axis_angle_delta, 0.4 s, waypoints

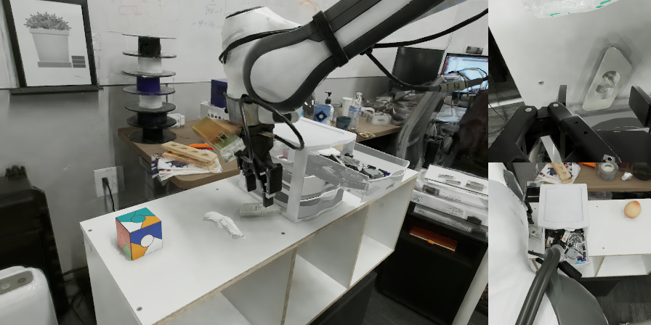R 676 144 58, -3 -17 -98, 99 -17 0, 66. Camera 267 532 366, 71 -59 -39, -61 -79 7

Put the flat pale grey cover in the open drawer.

position: 1.5 0.1 -0.3; rotation: 0.01 -0.02 -1.00 10.3; gripper: 6.6
